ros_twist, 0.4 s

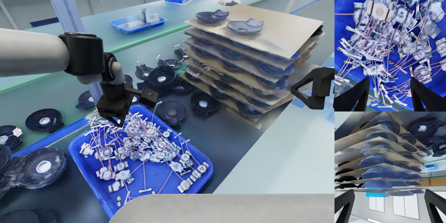R 324 -243 262, 77 4 -63, -3 100 4, 89. L 393 190 103, 1 1 -100, -99 13 -1, 52. Base. Camera 64 60 466, 70 -1 -72, 0 -100 0

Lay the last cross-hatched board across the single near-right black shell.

right_twist: {linear: {x: 0.000, y: 0.000, z: 0.000}, angular: {x: 0.00, y: 0.00, z: 0.00}}
right_gripper: {position: 0.089}
left_twist: {linear: {x: 0.026, y: -0.138, z: -0.009}, angular: {x: 0.02, y: -0.02, z: -0.44}}
left_gripper: {position: 0.053}
cmd_vel: {linear: {x: 0.000, y: 0.000}, angular: {z: 0.000}}
